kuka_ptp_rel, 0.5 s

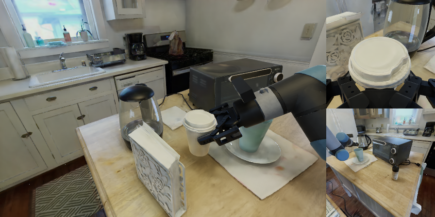R joints -197 -66 140 -204 -43 -40, 541 166 124, 64 58 -51, 67 -74 0, 79. Camera 310 470 400, 71 -53 -47, -63 -78 -6

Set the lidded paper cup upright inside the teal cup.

PTP_REL {A1 -12.01, A2 -20.08, A3 1.27, A4 27.90, A5 4.47, A6 -11.48}
